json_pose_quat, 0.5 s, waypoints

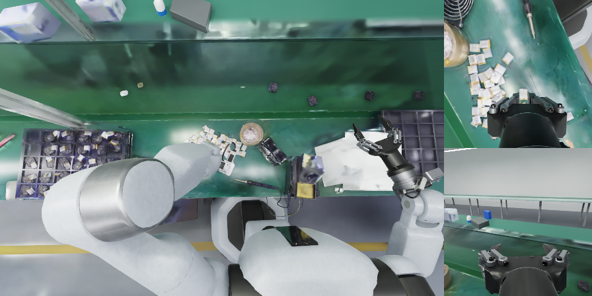R 420 -318 251, 93 27 -25, 28 -96 0, 90. L 322 216 38, 1 0 -100, -88 47 -1, 18. Camera 280 170 931, 11 -1 -99, -6 -100 0
{"right": {"position": [0.420, -0.318, 0.251], "rotation": [0.084, -0.783, -0.113, -0.605], "gripper": 0.090}, "left": {"position": [0.322, 0.216, 0.038], "rotation": [0.003, -0.517, 0.856, -0.002], "gripper": 0.018}}

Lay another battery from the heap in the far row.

{"left": {"position": [0.272, 0.261, 0.039], "rotation": [-0.002, -0.175, 0.985, 0.001], "gripper": 0.005}}
